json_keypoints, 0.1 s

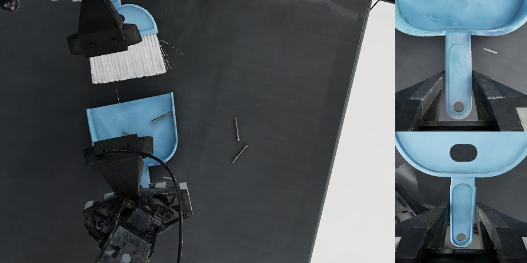R 118 -254 123, 9 -26 -96, 90 44 -4, 24. L -22 49 50, 13 -26 -96, -89 -45 0, 23. Camera -109 8 693, 5 -13 -99, -96 -27 -1
{"right": {"points": [106.9, -223.0, 238.5, 97.7, -263.7, 123.9, 137.5, -244.2, 122.3]}, "left": {"points": [-37.5, 80.2, 164.4, -41.3, 39.5, 49.6, -2.9, 59.0, 49.5]}}

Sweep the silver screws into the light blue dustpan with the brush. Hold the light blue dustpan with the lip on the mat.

{"right": {"points": [93.9, -227.7, 242.6, 99.9, -262.0, 127.4, 117.2, -251.8, 127.0]}, "left": {"points": [-78.1, 76.0, 169.6, -69.7, 38.8, 55.4, -52.1, 48.3, 55.3]}}
